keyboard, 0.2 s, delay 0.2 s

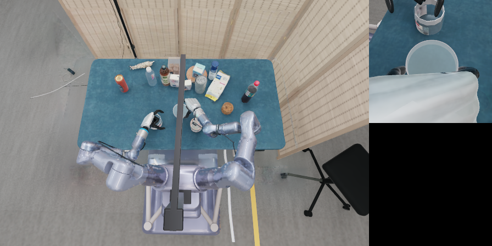R -4 1115 456, -65 74 -16, -24 0 97, 96, tips -15 75 134, -22 158 138, -27 79 86, -39 82 70, -56 79 65. L -132 1106 382, 92 38 10, -11 -1 99, 95, tips 14 76 133, 26 158 138, 30 80 88, 41 82 68, 57 79 64. Camera 1213, 0 95 31, 100 0 0

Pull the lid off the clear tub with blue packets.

R> d22 r2 s17 e5 z5 L> d29 f5 w2 e4 z6
